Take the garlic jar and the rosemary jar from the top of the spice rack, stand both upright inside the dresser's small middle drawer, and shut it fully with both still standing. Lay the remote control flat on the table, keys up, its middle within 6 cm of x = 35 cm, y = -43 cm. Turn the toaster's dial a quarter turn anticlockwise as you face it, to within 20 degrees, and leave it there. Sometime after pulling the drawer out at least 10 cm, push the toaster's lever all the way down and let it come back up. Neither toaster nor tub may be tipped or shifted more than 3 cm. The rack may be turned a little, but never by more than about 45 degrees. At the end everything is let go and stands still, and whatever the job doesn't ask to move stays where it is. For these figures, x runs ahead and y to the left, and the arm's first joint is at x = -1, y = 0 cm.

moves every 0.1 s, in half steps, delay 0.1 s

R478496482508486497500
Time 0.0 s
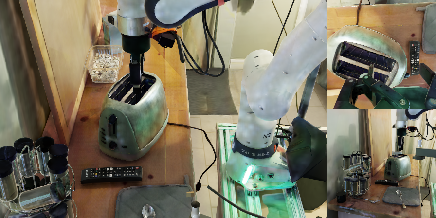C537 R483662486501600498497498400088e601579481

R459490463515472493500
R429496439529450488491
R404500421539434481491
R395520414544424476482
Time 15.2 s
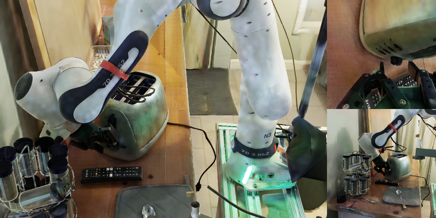C537 R462705469548582529587455483052e528586477

hold
R487480485500506504500
R472460470500510506500
R471456462501538518500
R475460460504564530500
R488472469507582538500
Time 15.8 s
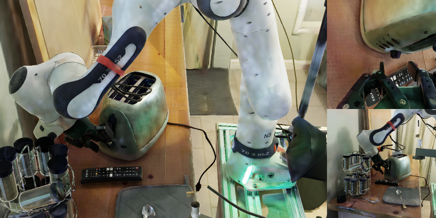C537 R458700464547585523587460470052e529585477

R492478479507590544500
R497486484508592550500
R505490486508594550500
R509496485510596551506
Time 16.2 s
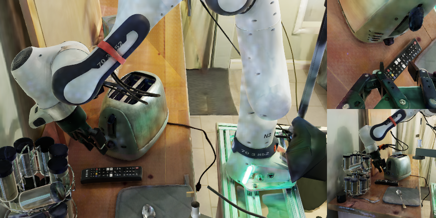C537 R454698459536593507570478433052e535582478

R511500485510596551506
R511506481510596549511
R510510479508594550506
R506514473507578542506
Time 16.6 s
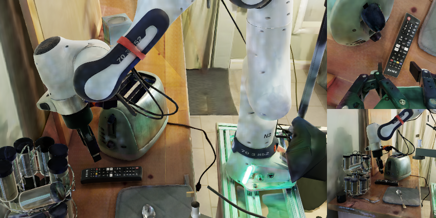C537 R452699456515599500534494406063e545578478

R504514472505564536500
R505508482504540524500
R508504493503522516500
R508498503503512512500
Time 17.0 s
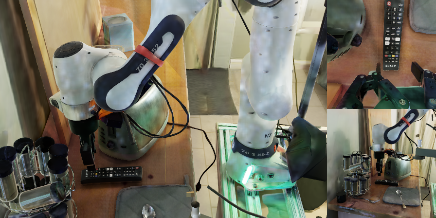C537 R451701451504600499511498401064e549576477

R507496509503506510500
R509496509503504508500
R509496509503502508500
R509496509503502508500
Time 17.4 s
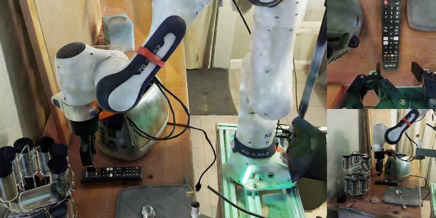C537 R451701451502600499507498400064e550576477

R507496508
R504496504
hold
hold
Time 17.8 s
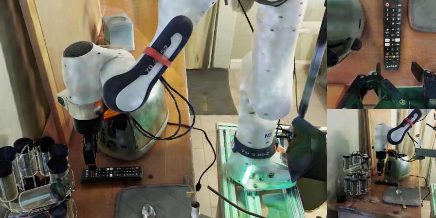C537 R452701452499600500507500400064e553576477

R496502500
R496504500
R496504500
R498504498
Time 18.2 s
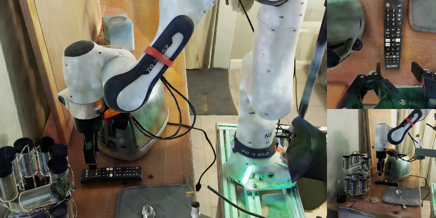C537 R452701452499600500507500400064e553576477

R498504498
R498504498
R498504498
R498504498
R498530498
R496556498
R498578500
R500588500
R500582500
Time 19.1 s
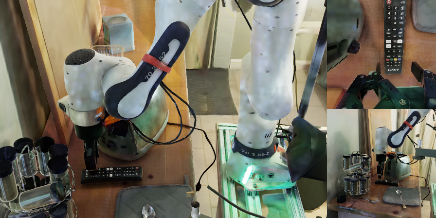C537 R452709452499600500507500400064e548577477

R498574500
R498546500
R498524500
R500500500
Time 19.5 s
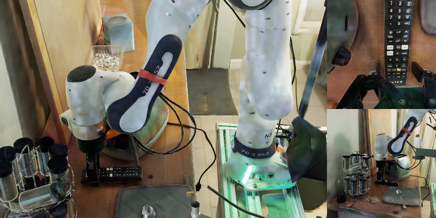C537 R452717452500600500508500400064e542579476

R500500500500500500500
hold
hold
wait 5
R502498500500500500460
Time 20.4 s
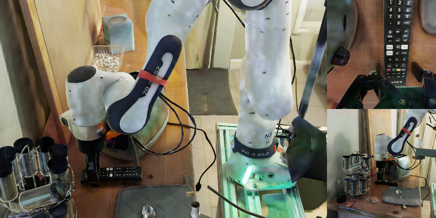C537 R452717452499600500508500400064e542579476

R502498500500500500460
R502498500500500500460
R502498500500500500460
R502498500500500500460
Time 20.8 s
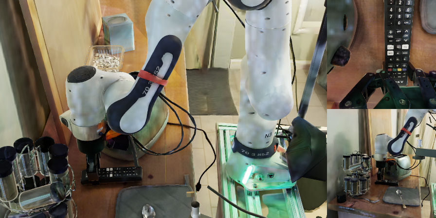C537 R452717452499600500508500400040e542579476

R502498502500500500460
R502470496500500500460
R501440492
R501396490
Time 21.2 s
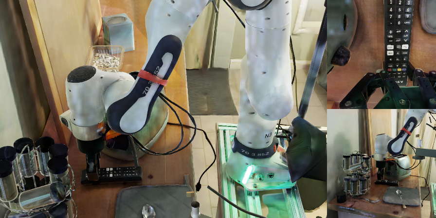C537 R452717452499600500508500400040e543578476

R501358488500500496490
R506326504500502494490
R512308521499502490490
R520308549497502488490
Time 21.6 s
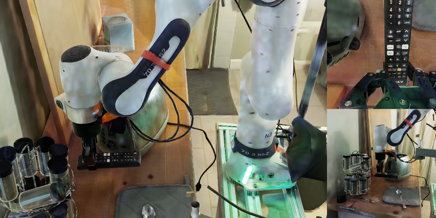C537 R452696452501600502506502400040e554576477

R524314574497502488490
R532338602495502488490
R540358619493502489490
R549390637491502491490
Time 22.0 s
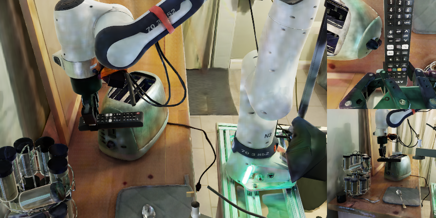C537 R455673464505600503504503400040e566574479

R554412646491502493490
R560442656492502495490
R565462659492502495490
R569486665494500496490
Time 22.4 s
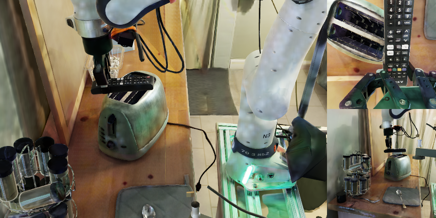C537 R462661488508600500500500400040e574574481

R573504667494498498490
R573520665494498498490
R573530661494498500490
R567536661494498502490
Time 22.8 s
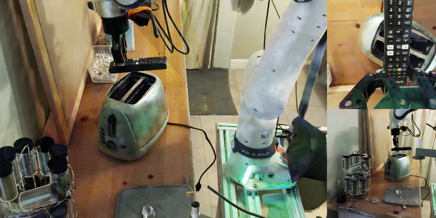C537 R474663518511599496498496400040e579574484

R559542662496498504490
R549546665496498506490
R541550667498498506490
R532558672
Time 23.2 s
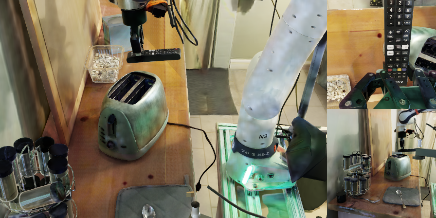C537 R483668540509599494496494400040e579574486

R524562677500498504490
R508568680502498504490
R495570685502500504490
R468580679504500506490
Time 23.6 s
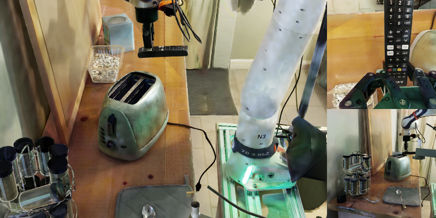C537 R490679567506600494495494400040e568575493

R448590675507500508490
R426604652509500507490
R412616631511500507490
R425624594508498503490
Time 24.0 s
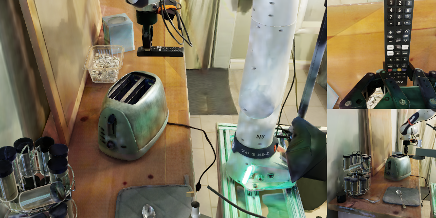C537 R486691586501600497493497400040e553578501

R443626565
R463612539
R474592528
R480566522
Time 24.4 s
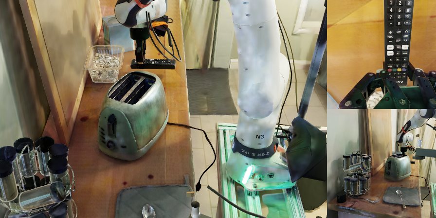C537 R480709594503600500493500400040e538585508

R481546520500498506490
R481524518500498506490
R481510516498498506490
R483504513498498506490
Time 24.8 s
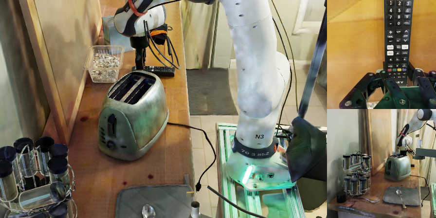C537 R480717594503600500493500400040e534588510

R483504513498498506490
R483504511498498506490
R483504511498498506490
R487504511
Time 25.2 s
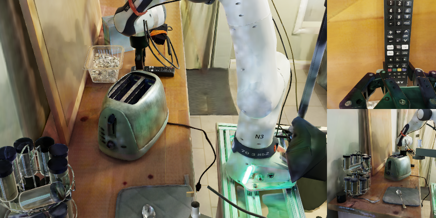C537 R479717595501600499494499400040e534588511

R491504509
R494504504
R496504502
R500504500
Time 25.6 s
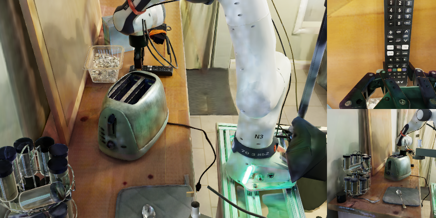C537 R477717596500600499494499400040e533588511

R500504498
R502504498
R502504498
R502504498
R502504498
R502504498
R502504498
R502504498
R502504498500500500516
R502502498500500500516
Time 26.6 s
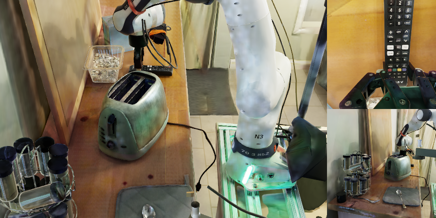C537 R477717596500600499494499400040e533589512

R502474498500500500516
R502442498500500500509
R504398500
R510362497
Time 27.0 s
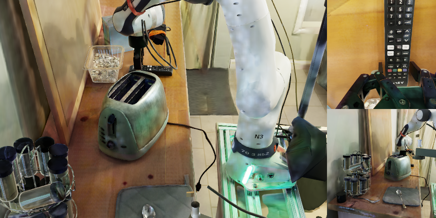C537 R476715597499600500495500400055e535588511

R562348495495500510500
R612348493490502521500
R664384491486502529500
R695420483483502535500
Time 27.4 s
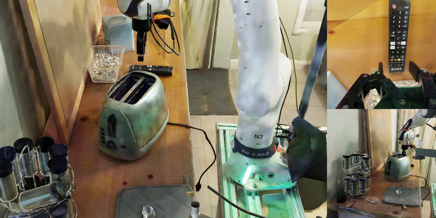C537 R482700600493600499495499400055e543583508

R698476472481500536505
R686516465483498535505
R662556465484496531507
R640582471486496529500
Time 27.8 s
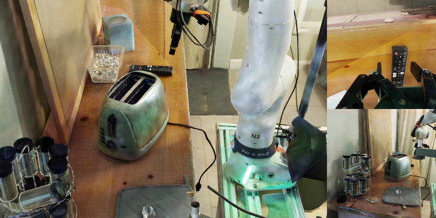C537 R516700602475596491494489401061e558578507

R609612477488496529500
R585636485490498527500
R549660490490496525500
R521674492490496523500
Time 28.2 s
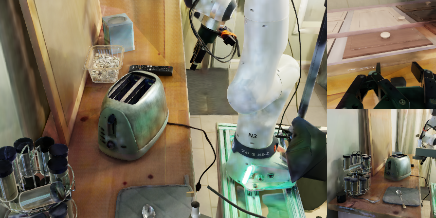C537 R532719598460590487495484401064e557583516

R485674491490494523500
R459668495490494523500
R448632502492494521500
R444598508493494519500
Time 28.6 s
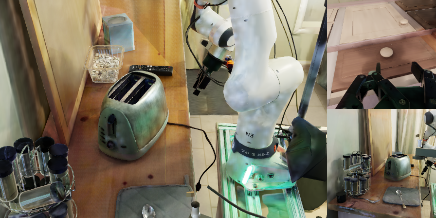C537 R532747594452586483497479402064e548595532

R455548516497496514500
R466506521499496512500
R475480520501498510500
R479468518501498510500
